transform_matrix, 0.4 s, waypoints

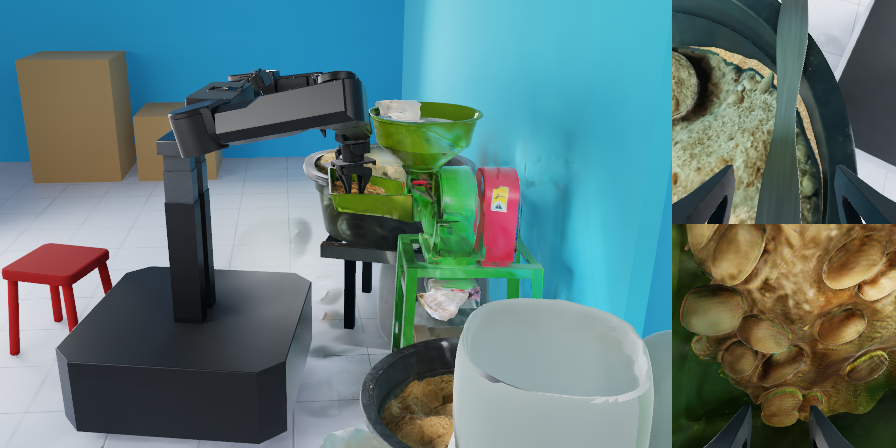R 344 -30 628, 6 -4 -100, 89 44 3, 29. L 239 397 692, 25 -51 -82, -90 -43 0, 54. Camera 488 -1762 1181, -10 93 -34, 99 11 0
right matrix: -0.442 0.895 0.059 0.344 0.895 0.445 -0.043 -0.030 -0.065 0.034 -0.997 0.628; gripper: 0.029
left matrix: 0.356 -0.901 0.248 0.239 -0.742 -0.434 -0.511 0.397 0.568 -0.002 -0.823 0.692; gripper: 0.054

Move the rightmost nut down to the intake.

right matrix: -0.438 0.896 0.072 0.347 0.896 0.442 -0.043 -0.032 -0.070 0.046 -0.996 0.623; gripper: 0.030
left gripper: 0.055
